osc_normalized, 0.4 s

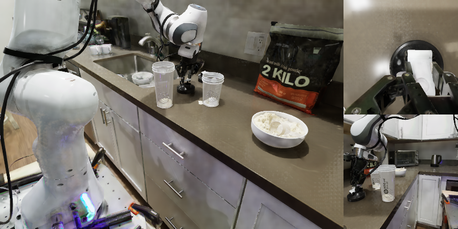R 640 223 62, 11 28 -95, 96 -29 2, 32. Camera -46 -477 432, 56 66 -51, 76 -65 -1

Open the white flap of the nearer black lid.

[0.003, 0.040, 0.029, -0.389, 0.087, 0.199, 0.99]
